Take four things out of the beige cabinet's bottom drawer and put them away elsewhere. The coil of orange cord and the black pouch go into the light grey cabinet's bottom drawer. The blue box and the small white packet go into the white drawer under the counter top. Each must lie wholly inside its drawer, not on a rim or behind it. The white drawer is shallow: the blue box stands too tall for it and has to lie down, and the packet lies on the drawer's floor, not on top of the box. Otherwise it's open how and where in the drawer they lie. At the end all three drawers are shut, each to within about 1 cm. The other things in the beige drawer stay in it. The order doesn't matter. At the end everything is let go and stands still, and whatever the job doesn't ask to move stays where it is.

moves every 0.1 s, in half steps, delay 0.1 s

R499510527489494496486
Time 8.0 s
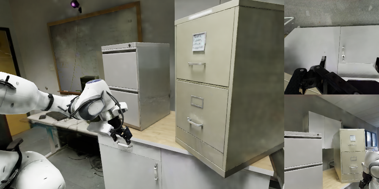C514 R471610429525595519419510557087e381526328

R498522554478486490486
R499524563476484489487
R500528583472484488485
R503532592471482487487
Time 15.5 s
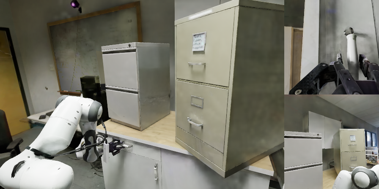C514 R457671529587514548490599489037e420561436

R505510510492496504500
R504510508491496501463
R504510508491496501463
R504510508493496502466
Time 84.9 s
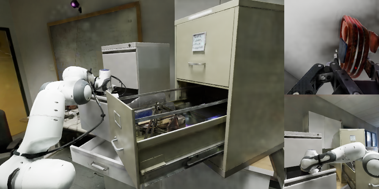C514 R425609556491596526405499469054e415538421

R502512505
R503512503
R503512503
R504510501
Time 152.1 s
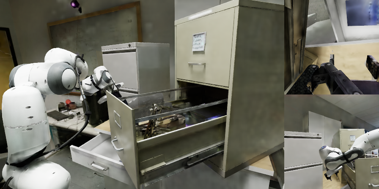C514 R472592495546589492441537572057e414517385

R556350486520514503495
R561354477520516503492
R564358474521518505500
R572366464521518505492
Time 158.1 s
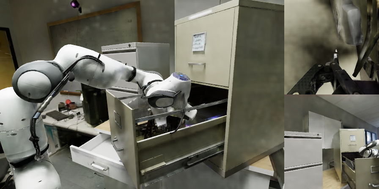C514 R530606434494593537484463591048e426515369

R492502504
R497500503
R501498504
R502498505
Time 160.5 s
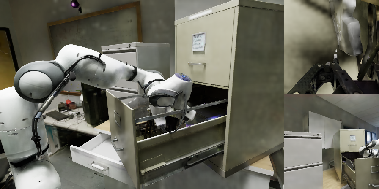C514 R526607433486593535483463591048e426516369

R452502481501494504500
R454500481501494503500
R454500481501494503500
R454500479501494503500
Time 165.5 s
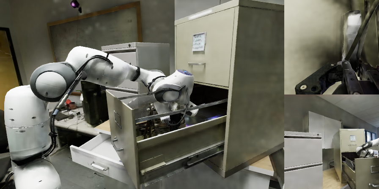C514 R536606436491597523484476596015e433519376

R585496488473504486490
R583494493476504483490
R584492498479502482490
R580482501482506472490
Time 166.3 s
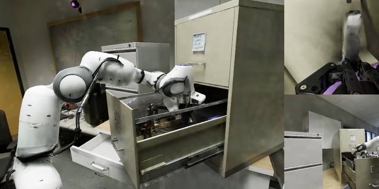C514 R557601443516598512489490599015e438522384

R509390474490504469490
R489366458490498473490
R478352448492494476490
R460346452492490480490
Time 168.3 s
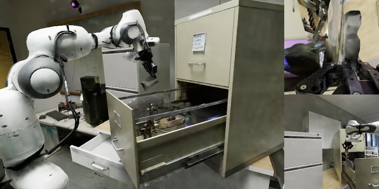C514 R512535473529592527456488589015e418514371

R457514531494478498490
R452524538493476495490
R465524528493478495490
R468538529494478494490
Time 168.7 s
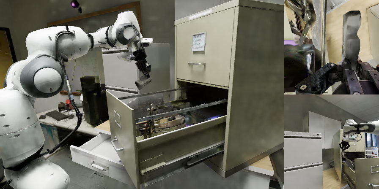C514 R503536481526592529449488585015e417514372

R471548528494478494490
R467560533494478492490
R475552523494480492490
R472558518492480493490
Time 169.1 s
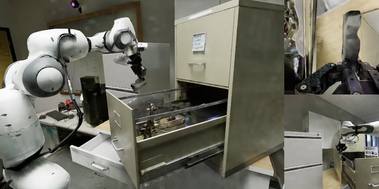C514 R497542489524592530443489581015e416514373

R470562513490480492490
R465568515490478492490
R473558510491482490490
R472560507491482490490
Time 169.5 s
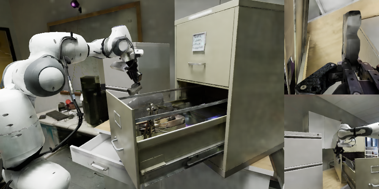C514 R489550494522593530437490577015e415514374

R471564504489480490490
R466570505488480492490
R477560500489482490490
R477562500489482490490
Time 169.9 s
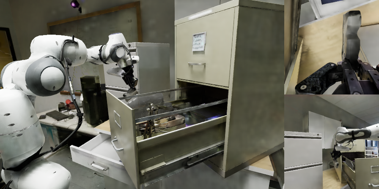C514 R482559499520594528432492573015e415514374

R474566501489482490490
R469574504486480491490
R478562501488482492490
R477564500488482492490
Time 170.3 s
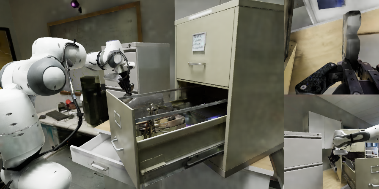C514 R474568502518595525428495570015e414514375

R476566502488482492490
R469574504486480491490
R478562501489482490490
R477564500488482492490
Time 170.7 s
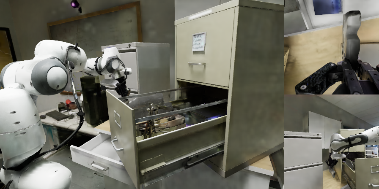C514 R467577505516596522424497565015e414515378

R475566499488484492490
R470572502487482493490
R478560501490484492490
R476564502491486495490
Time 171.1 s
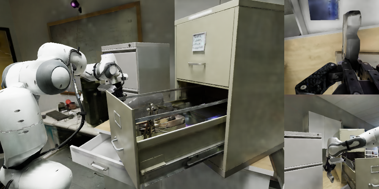C514 R459587507514597519421499561015e414515381

R474566501491486495490
R467572503491486497490
R477560500493488495490
R471562503492488497490
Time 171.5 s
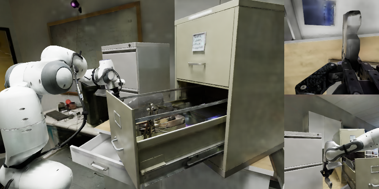C514 R453596510512598516418500557015e414516384

R470566502492488499490
R460572505491488501490
R470560502494490500490
R467562503495490502490
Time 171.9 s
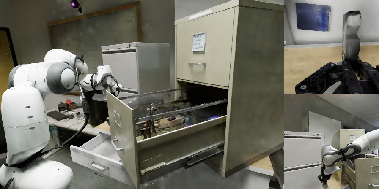C514 R445605512509599513416501554015e414518388

R464564504494490504490
R458570504494490506490
R468560501497492503490
R465562502496492505490
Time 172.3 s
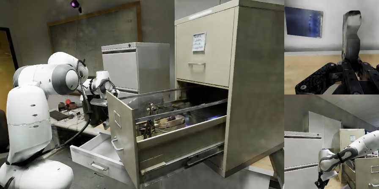C514 R438614514504599510414498552015e415519393

R463566502496492505490
R458568504495492507490
R468558501496492505490
R472554501496492505490
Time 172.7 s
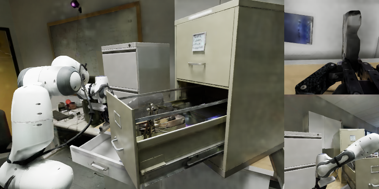C514 R430623516499600508414495550015e415521397

R479546499496492505490
R482540498499492504490
R487534500499492502490
R492528499499492502490
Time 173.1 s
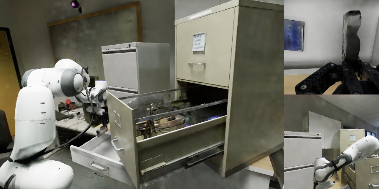C514 R424629517495600507414492550015e415523401

R495522496500492500490
R499520496500492500490
R499518496500492500490
R499518496500492500490
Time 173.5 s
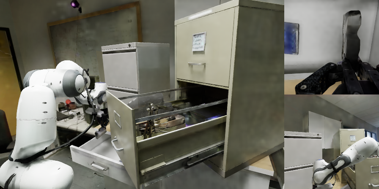C514 R422632518493600507414490550015e415524402

R499518496500492500490
R504514495501490498490
R508510494499490497490
R511506493499490497490
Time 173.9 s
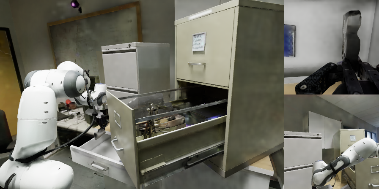C514 R420634518492599506414490550015e415525403

R513504494501492496490
R513502494501492496490
R513502494501492496490
R513502492499492497490
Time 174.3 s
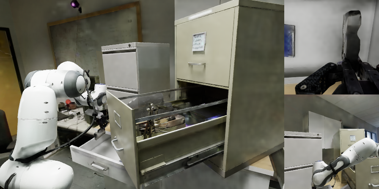C514 R420634518492599506414489549015e415525403

R513502492499494497490
R511502493
R506502494
R502502494
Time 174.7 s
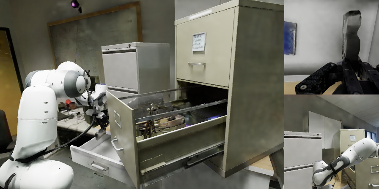C514 R422634518492599506412490547015e415525403

R500502494
R499500496
hold
R503498497
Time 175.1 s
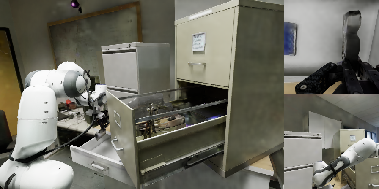C514 R421635517492600506412490547015e415525403

R503498499
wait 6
R497528497494500500490
R497558497487502500490
R495586496483502500490
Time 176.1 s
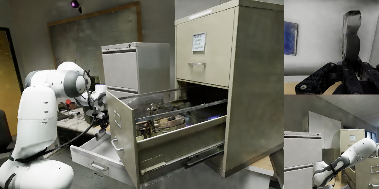C514 R422636516493600504412492546015e416525405

R495576502487502500490
R497582509487502502490
R497584514487502500490
R498594516485502499490
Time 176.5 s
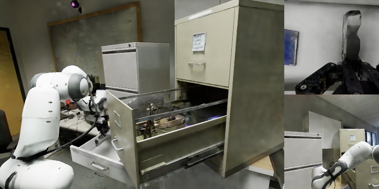C514 R421648514493600497412495547015e417529410

R498574518489502500490
R496578518493502502490
R496580518
R498578516
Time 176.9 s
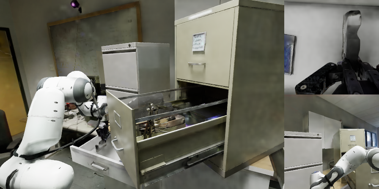C514 R421659513492599491412497547015e418534416

R498578518
R498572518
R498562518
R500544519
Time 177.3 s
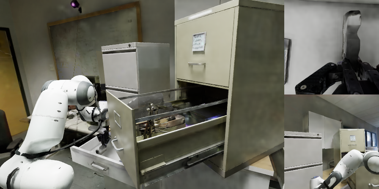C514 R420668513492599490412497547015e418538420

R500536519
R500530519
R500530519
R500526519
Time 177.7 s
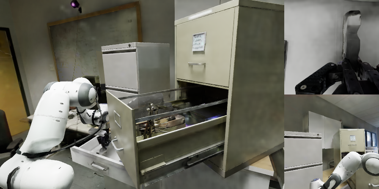C514 R420672513492599490412497547015e419540421

R500528519
R500528519
R500530517
R500530517
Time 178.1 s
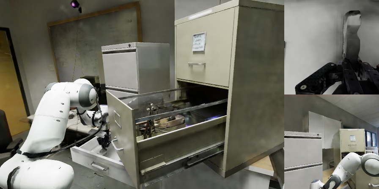C514 R420674513492599490412497547015e419541422

R500526517503502499522
R500520519503502499522
R500514519503502499522
R500512519503502499514
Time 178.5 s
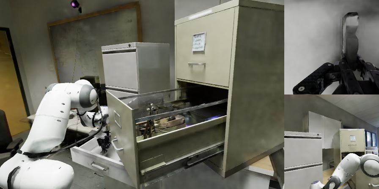C514 R420676513492599490412497547032e419542423

R500512517
R500514517
R499514515
R500510511
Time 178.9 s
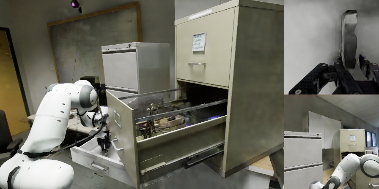C514 R420677514492599491412498547037e419542424

R500506506
hold
hold
hold
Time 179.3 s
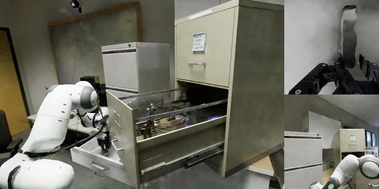C514 R420678515492599491412497548037e419543425

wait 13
R501452498
R504406501
R504366501
R504342499500500500500
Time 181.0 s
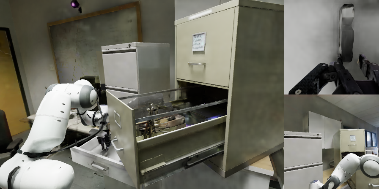C514 R421670517493599493412498547037e418540421

R503334499508502501500
R501338498515502501500
R475370474517502489488
R448400450516504478488
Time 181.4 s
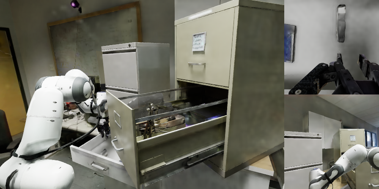C514 R422645519496600500412497547035e415530411

R429454432511504470476
R416494426508504467486
R421520429505506468486
R429530432506506470489
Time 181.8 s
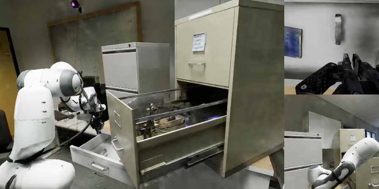C514 R411639510514599504414510549010e409523401

R438530435508504471492
R441526434510502472492
R458516451507502481500
R456514450510500482500
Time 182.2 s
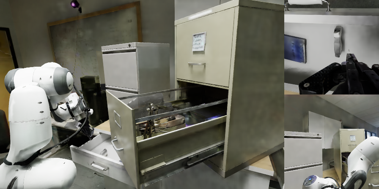C514 R401644501529596507417522551002e405521396

R455512448513500481500
R446516438516500478490
R455512448512498483497
R453518447516498485498
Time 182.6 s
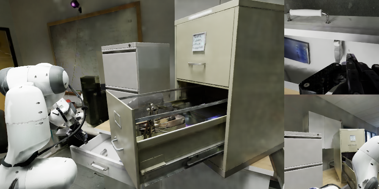C514 R394646493539591513420527553000e402519393

R457524447519498483500
R456532444522496480500
R459554447524496481500
R467570456528494482500
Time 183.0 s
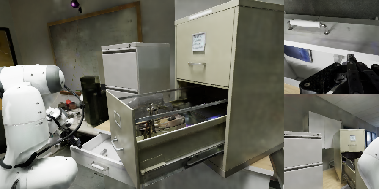C514 R388651485548585523422530555000e399519391

R477578469526496486500
R489594483525496490500
R495602496524496492500
R498592506518498496500
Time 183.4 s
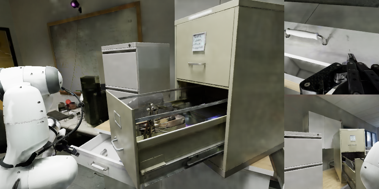C514 R387661480554575537423528557000e396521395

R500588511514498496500
R503580516513498498500
R504558529510498497500
R507538541
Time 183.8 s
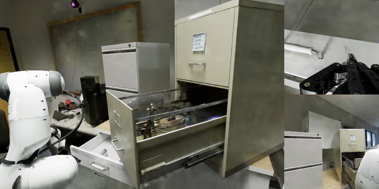C514 R389672479555571544422524558000e393525402

R510522550
R510512555
R513510553
R514514552
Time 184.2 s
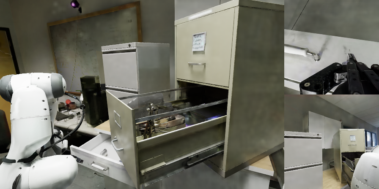C514 R391672485556570545423524559000e393527406

R514516550
R516518550
R522518559496496499500
R528518570497494497500
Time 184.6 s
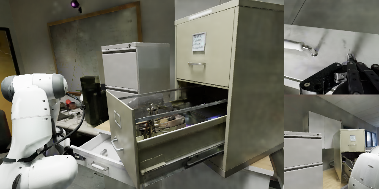C514 R393672489556569545423523560000e394528408

R540516591500492494500
R550516609503492492500
R549516607503492492500
R552516612503492491500
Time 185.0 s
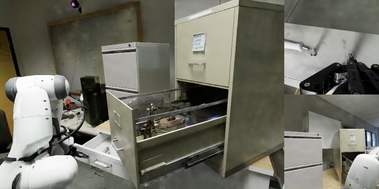C514 R398672497557566549422523558000e394531411

R553516614503492491500
R548514609503492491500
R550514611505492491500
R552514616505490491500
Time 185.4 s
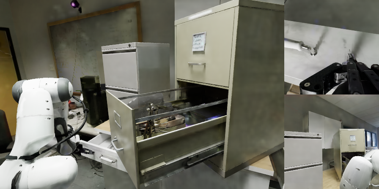C514 R404673509558562553422524557000e396534416

R550514611505490491500
R551514614505492491500
R551514618506492489500
R550514611505492491500
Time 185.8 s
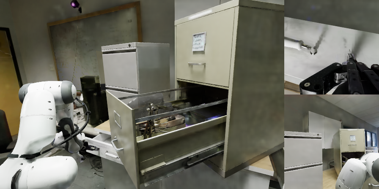C514 R411673520558558557421525556000e397539421

R550512616506492489500
R551512618506490489500
R547512608505492491500
R544514603505492491500
